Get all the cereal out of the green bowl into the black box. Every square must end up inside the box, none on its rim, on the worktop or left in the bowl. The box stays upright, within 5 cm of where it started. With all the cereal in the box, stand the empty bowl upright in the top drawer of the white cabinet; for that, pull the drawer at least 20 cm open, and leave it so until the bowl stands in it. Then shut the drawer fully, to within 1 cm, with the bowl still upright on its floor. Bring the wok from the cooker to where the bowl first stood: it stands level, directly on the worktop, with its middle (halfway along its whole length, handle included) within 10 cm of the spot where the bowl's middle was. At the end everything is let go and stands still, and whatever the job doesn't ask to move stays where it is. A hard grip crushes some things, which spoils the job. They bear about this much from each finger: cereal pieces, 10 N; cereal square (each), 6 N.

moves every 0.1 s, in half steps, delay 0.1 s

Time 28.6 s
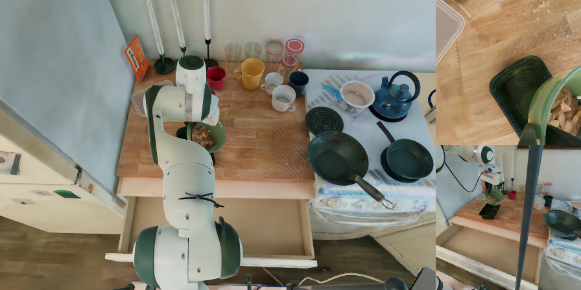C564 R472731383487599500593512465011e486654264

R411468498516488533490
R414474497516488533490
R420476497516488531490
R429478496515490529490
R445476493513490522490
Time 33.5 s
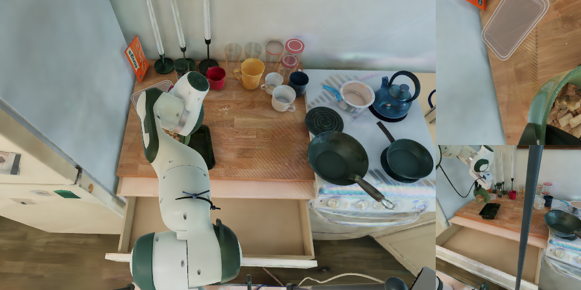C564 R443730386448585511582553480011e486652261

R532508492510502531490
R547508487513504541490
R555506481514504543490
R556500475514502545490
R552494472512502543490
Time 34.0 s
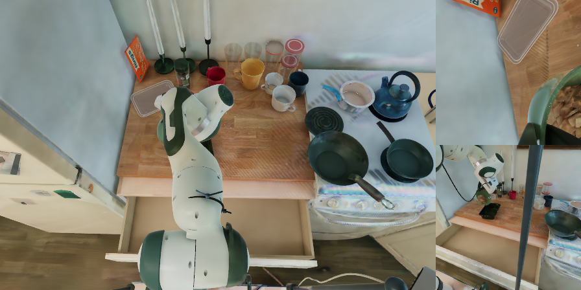C564 R449730387430569517567572483011e490652260

R546488472511502540490
R539488474510502538490
R534490476509500535490
R531492477508500532490
R530496481506502530490
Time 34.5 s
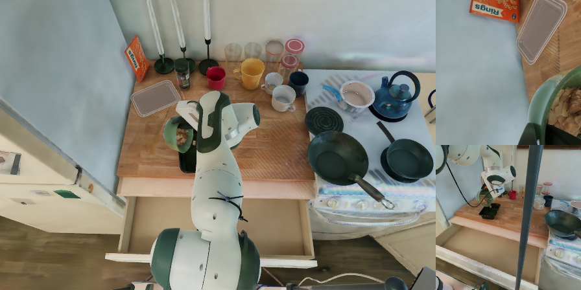C564 R458727384415548521547588489011e496652259

R530498481506502530490
R530500481504502529490
R530500481504502531490
R532502482504502531490
R532502482506502532490
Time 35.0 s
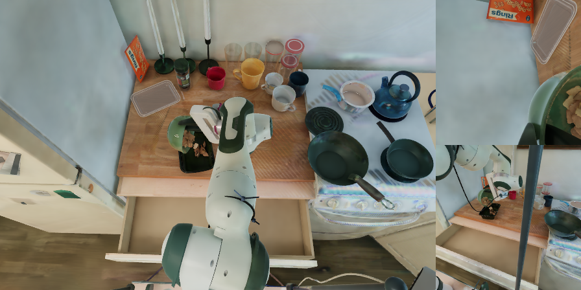C564 R464725382408532523531595493011e501654261

R536506481507502534490
R539508480506502538490
R542510479507502541490
R541514481505502540490
R533514484504502536490
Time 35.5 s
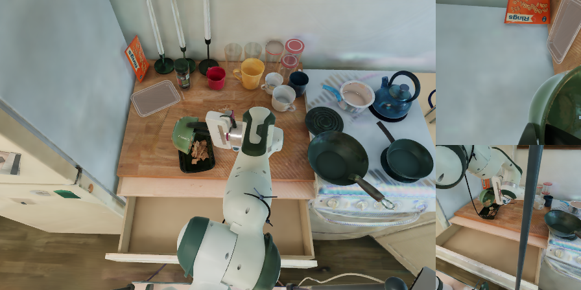C564 R472724380404511524511599499011e508658263

R527514489504500531490
R520510490503500527490
R515508493502500524490
R515508493501500522490
R513508492500500519490
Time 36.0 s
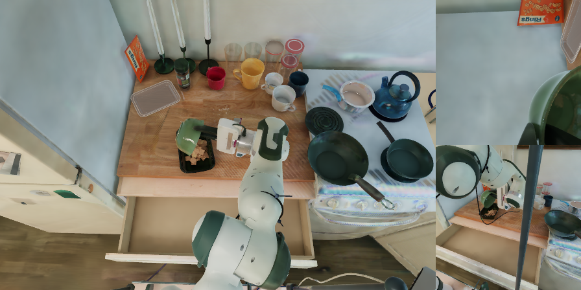C564 R478726378403495524495600502011e514663266

R513508492500500519490
R513508492502500520490
R506506494501500515490
R502506494498500512491
R498506495497500508491
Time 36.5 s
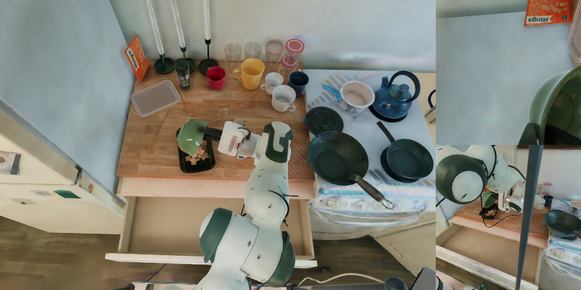C564 R481726378404487524488599504011e517666268

R496502494497500508491
R496502494498500506491
R496502494498500506490
R496504494496500505491
R495504496
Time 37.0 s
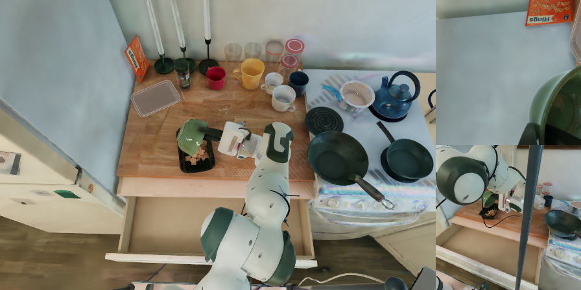C564 R481726378404486524486599505011e518667268

R495504496
R497500497
R497498497
R499496497
hold
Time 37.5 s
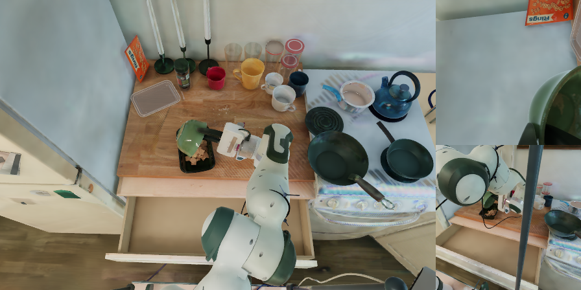C564 R480727377404484524485599504011e518667269

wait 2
R496494494498500493491
R493490489498500489491
R488480479496498475491
R485472471494498464490
R481470464492498451491
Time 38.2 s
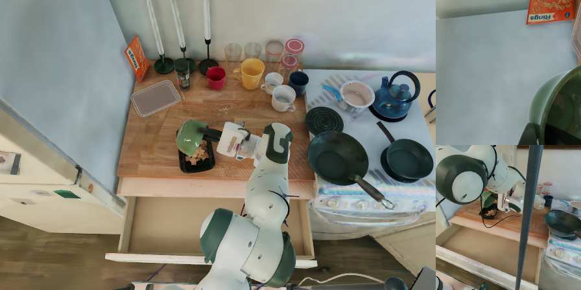C564 R480725376404486523487599504011e516665267

R479472458490500444491
R474480453492500440491
R471488449490500439491
R471502443492500438491
R473514439492502438491
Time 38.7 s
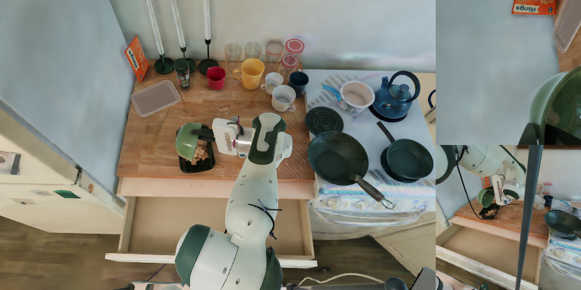C564 R475718369403514520514599500011e505653256

R474526436492502438491
R475532432492502438491
R474536429495502437491
R475538427495502437491
R475538427497502435491
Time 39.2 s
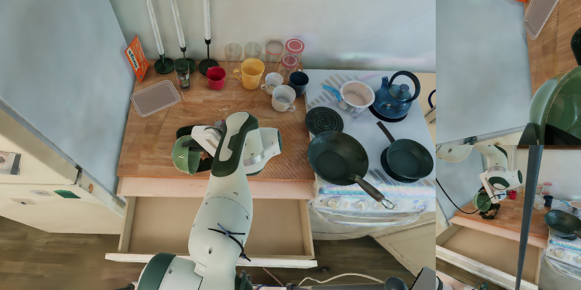C564 R468722357412545515545589495011e491645242

R477536426498502434491
R479534429498502434491
R481532429499500432491
R482528430501500432491
R486526433503500433491
